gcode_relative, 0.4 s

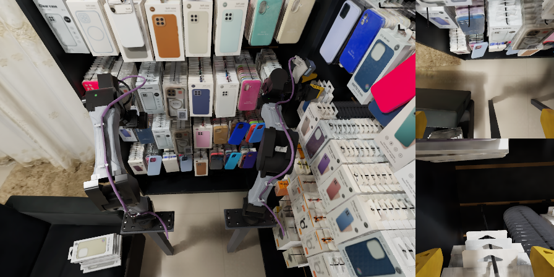R 352 -442 725, -2 -99 11, -100 2 -3, 68. L 279 253 598, 44 0 -90, -1 -100 -1, 93. Camera -245 -3 1192, 60 -5 -80, -5 -100 2

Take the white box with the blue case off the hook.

T1 G91 G1 X-0.6 Y-7.3 Z-2.0 A0.4 B0.1 C-0.5 S67.7
